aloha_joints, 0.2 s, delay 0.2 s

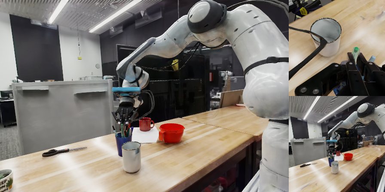R joints -18 28 28 -101 24 98 43, 508 199 139, -52 51 -69, 69 72 1, 13. Camera -39 506 337, 78 -62 -9, -63 -78 -3
[-0.316, 0.497, 0.486, -1.765, 0.418, 1.711, 0.756, 0.15]

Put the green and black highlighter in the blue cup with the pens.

[-0.314, 0.497, 0.484, -1.767, 0.418, 1.715, 0.753, 0.03]
